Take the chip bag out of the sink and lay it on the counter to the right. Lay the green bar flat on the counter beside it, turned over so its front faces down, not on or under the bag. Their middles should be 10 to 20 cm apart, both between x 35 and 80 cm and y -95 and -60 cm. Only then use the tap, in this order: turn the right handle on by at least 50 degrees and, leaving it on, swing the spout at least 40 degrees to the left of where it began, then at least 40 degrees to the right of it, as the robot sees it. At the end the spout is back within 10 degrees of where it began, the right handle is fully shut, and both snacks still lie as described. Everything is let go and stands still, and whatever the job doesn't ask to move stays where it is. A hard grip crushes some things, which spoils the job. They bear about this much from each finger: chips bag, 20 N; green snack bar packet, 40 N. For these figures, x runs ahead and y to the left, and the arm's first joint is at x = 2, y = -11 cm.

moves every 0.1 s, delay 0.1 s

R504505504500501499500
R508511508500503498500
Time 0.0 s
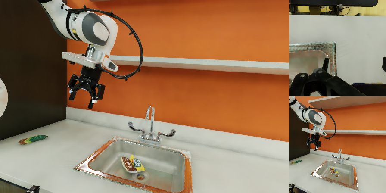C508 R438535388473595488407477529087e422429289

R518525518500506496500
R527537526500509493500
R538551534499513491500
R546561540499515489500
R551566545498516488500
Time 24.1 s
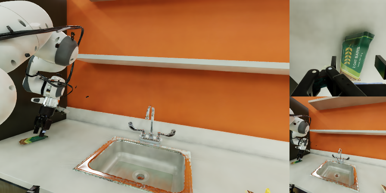C508 R353597444483594469586498448066e415477372

R498514502
R499510503
R499508503
R499507504
R499507504
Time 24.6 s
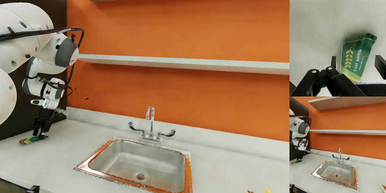C508 R353599443483593469586498448066e415478372

R499507504502501501476
R499507504502501501476
R500506503502501501478
R500505501501501501488
R500502500
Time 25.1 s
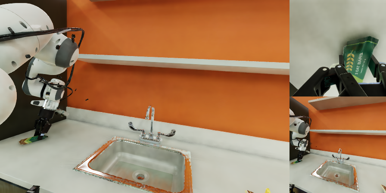C508 R353600444482594470585499448043e415479373

hold
hold
hold
hold
hold
hold
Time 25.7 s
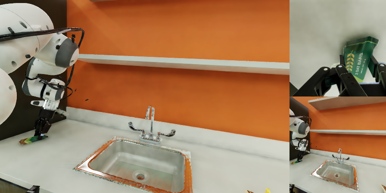C508 R352601444482594471585500447042e415478373

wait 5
R501495499
R501489499
R501480499
R501472499
R500467498
R500464496
R499469494
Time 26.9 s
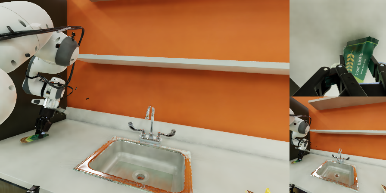C508 R353598446482594473585501447042e415477372

R499475492
R499481491497499500500
R499484491496499500500
R499485491496500500500
R499486494
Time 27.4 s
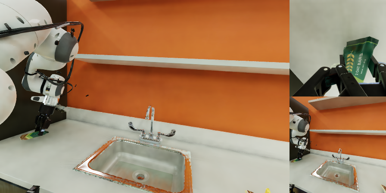C508 R353594445482594472585501447042e415474371

R499489498
R500494499
hold
hold
R500503500
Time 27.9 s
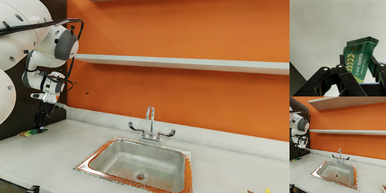C508 R353590444482594470585499447042e416473370

R499503501
R499502501
R499502501
R499502501
R499502501
R499502502
R499502502
R506498500501501499500
R512494499502501497500
R528484496503503493500
R543475493505505489500
R563463488507506484500
R576454485509507481500
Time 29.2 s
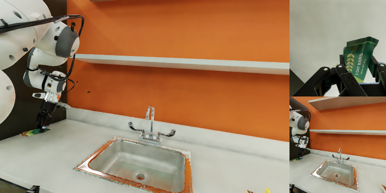C508 R358588443485594471582496443042e417469368

R584450481510508479500
R587450478510508478500
R589456476510508477500
R590462475510508477500
R591470474510508478500
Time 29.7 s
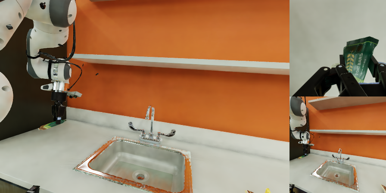C508 R390572438507598480572481433042e420450353

R591475475511509478500
R591479476511508479500
R590480476511508479500
R589481477510508479500
R588481478510508480500
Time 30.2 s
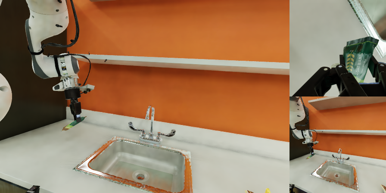C508 R423566430530594485556470423042e422441340

R587484479510508480500
R586486479511507480500
R586489479511507480500
R585491480510507480500
R584492480510507481500
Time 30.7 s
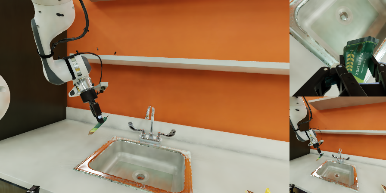C508 R453563422550586488539465415042e425437333

R584493482510507481500
R583493482510507481500
R583494483510506481500
R583494483510506481500
R583496484509506481500
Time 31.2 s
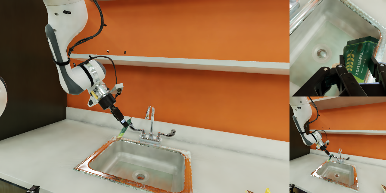C508 R486561413569572488520466408042e429437332

R583498485509507481500
R583500486509507481500
R584500488509507481500
R586499490508507481500
R588499492508507480500
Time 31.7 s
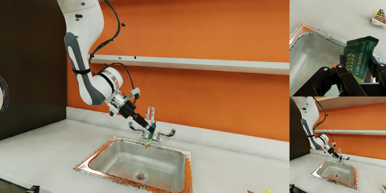C508 R517561403582555485501472404042e436439335

R590499492508507479500
R590501492507507478500
R591503492507507478500
R591505493507507478500
R592507494507507478500
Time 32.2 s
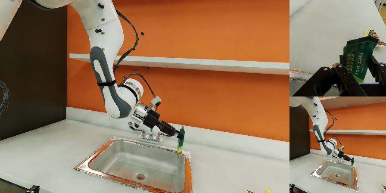C508 R548561394590537478484483403042e445448344

R591508494507507478500
R591509494506506478500
R588511496505504481500
R585513497504503484500
R579516499503501488500
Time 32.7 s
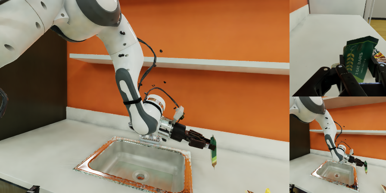C508 R581566384593517468468496405042e458465354

R575518500501499491500
R572521502501497494500
R570524502500496496500
R565522504500495497500
R560521505500495498500
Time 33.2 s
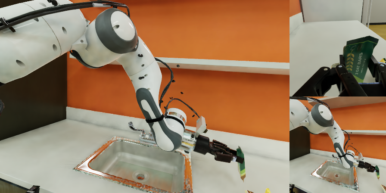C508 R602572377593512465465500406042e469480356

R548516509499495498500
R538511512498495498500
R525505515497495499500
R516501517497495499500
R511499516497495500500
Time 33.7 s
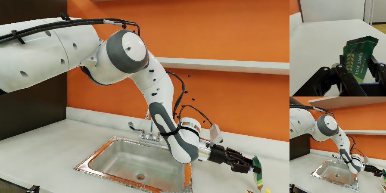C508 R615578375593512466465502406042e477492354

R508498515497495500500
R507497513497496500500
R507497512497496500500
R506498510498496500500
R504499506498497500500
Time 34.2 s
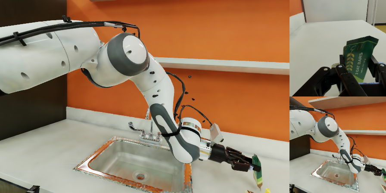C508 R617578377594511468467501405042e478493354

R503500503
hold
hold
hold
hold
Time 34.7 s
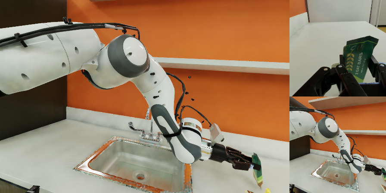C508 R618578379595510470470499405042e477494354

hold
R497501500
R494502500
R488504502
R482507503
R474510506
R468511506501501500500
R464511506502502501500
R463510504503502502500
R462513502504503504500
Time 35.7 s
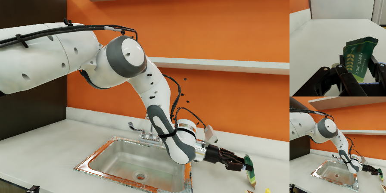C508 R612582383595512472472497404042e475494356

R461515500506504507500
R461518498507504509500
R463520497507504511500
R466521496507504513500
R468522496507504514500
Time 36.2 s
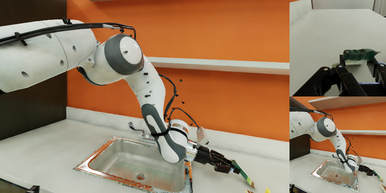C508 R604589386594520472472498404042e473492358

R472522495506504514500
R476521494505504513500
R480516493504504511500
R483512492503504509500
R485506492502503506500
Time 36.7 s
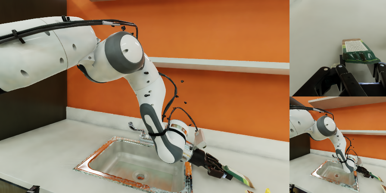C508 R598597387591533473472500404042e474491357

R487502493501503505500
R487500493501503504500
R488499493501503504500
R488499493501503503500
R488499493500503503500
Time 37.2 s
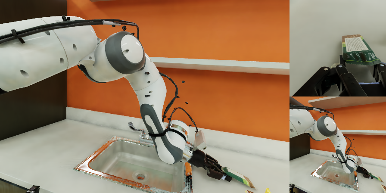C508 R598598387590535473472500404042e474490356

R489498493500503503500
R492498495500502502500
R495498496
R498499497
R500500498
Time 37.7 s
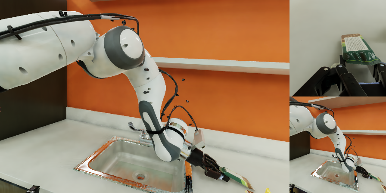C508 R595598386588538472469500405042e474487356

hold
R502501500
R502500501
R502500501
R502500501
R502500501
R502501501
R502501502
R502501502500500499532
R502501502500500500532
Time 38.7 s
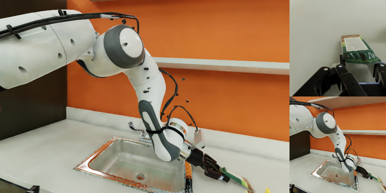C508 R595598385588538471469500405043e474487355

R502501502500500500529
R502501502500500500520
R502502502500500500511
R501502501
R501502500
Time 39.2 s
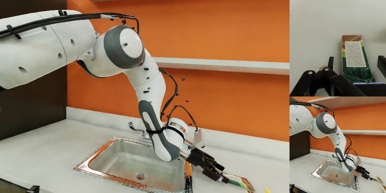C508 R595598385588538471469500405074e474487355

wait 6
R497498501
R495496502
R490491503
R485486505
R479475506503499503500
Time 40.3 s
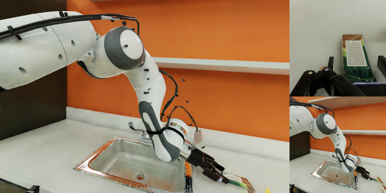C508 R595598386588538471469500405074e473486355

R473465506505498506500
R469453505509497513500
R467445503513495520500
R462441509518494525500
R458441513521493529500
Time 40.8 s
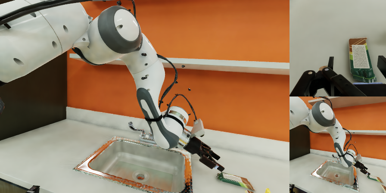C508 R591587391585548478472505404074e471476352

R449449527522493530500
R442458540522492530500
R435467553522491530500
R432474562521491529500
R433478565521490529500
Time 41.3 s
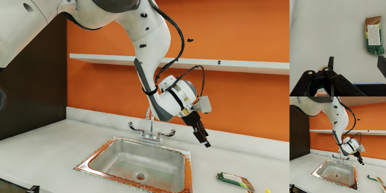C508 R575568410559581504473524407074e470457336

R436479565521490528500
R442485562522491528500
R448491559521492527500
R457501552519493525477
R465510548517493523477
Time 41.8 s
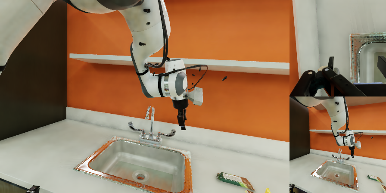C508 R556561432529591531472539412072e474456328

R477515538513495518480
R485516530510496514489
R492513519506498508500
R494508511503498505500
R495505506
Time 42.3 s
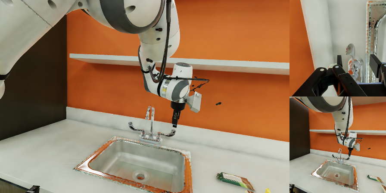C508 R549564444510588546468546417050e481463325

R495503504
R495503502
R494503501
R495503500
R497503500
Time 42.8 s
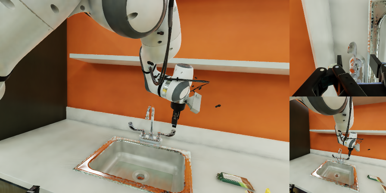C508 R548564445508588546468546417050e483464325

R498502500
hold
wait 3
R500503502
R501507503
R503515507
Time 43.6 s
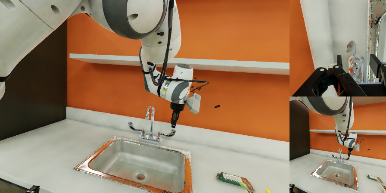C508 R547565445507588546468546417050e483465326

R506522511
R509529515
R511533518
R511532519
R512530518501501497500
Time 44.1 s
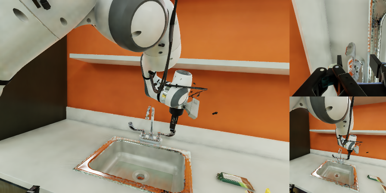C508 R547573448505589545467544417050e485470329

R512525516501501496500
R512520514501501496500
R512515511501500496500
R511510509501500496500
R511506506501500496479
